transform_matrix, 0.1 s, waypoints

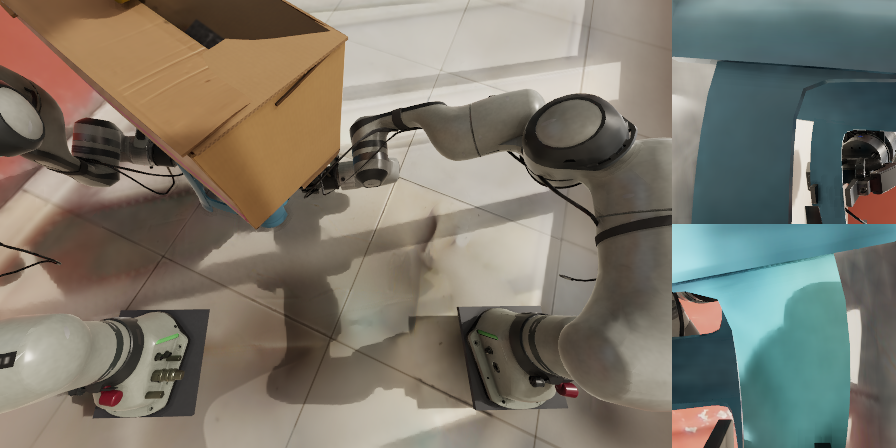R 468 136 84, 0 97 -23, -7 -23 -97, 40. L 554 393 84, 1 -97 -23, -7 -23 97, 40. Camera 65 -1 812, 34 -2 -94, -1 -100 2
right matrix: 0.998 -0.066 0.003 0.468 -0.018 -0.228 0.973 0.136 -0.063 -0.971 -0.229 0.084; gripper: 0.040
left matrix: 0.998 -0.069 0.011 0.554 -0.005 -0.227 -0.974 0.393 0.069 0.971 -0.227 0.084; gripper: 0.040

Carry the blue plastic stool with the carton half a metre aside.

right matrix: 0.998 -0.067 0.003 0.468 -0.018 -0.225 0.974 0.136 -0.065 -0.972 -0.225 0.103; gripper: 0.000
left matrix: 0.998 -0.067 0.009 0.554 -0.006 -0.221 -0.975 0.394 0.067 0.973 -0.221 0.103; gripper: 0.000
